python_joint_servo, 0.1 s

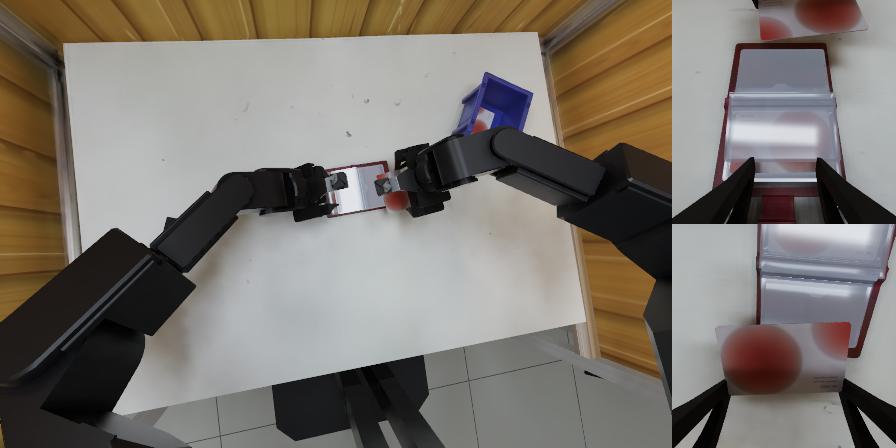R joints -60 29 83 -84 -57 41 72, 404 -90 55, -3 9 -100, 99 14 -2, 84. L joints 50 -35 -79 77 43 -40 -19, 412 63 20, 3 -72 -69, -100 -5 0, 48. Camera 320 148 612, 4 -15 -99, -12 -98 14
right.servo_j([-1.051, 0.502, 1.451, -1.475, -1.001, 0.712, 1.263])
right.gripper.move(0.084)
left.servo_j([0.872, -0.606, -1.377, 1.345, 0.757, -0.702, -0.329])
left.gripper.move(0.048)

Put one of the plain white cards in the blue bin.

right.servo_j([-1.087, 0.589, 1.424, -1.540, -1.038, 0.658, 1.301])
right.gripper.move(0.073)
left.servo_j([0.873, -0.606, -1.376, 1.341, 0.757, -0.700, -0.328])
left.gripper.move(0.047)
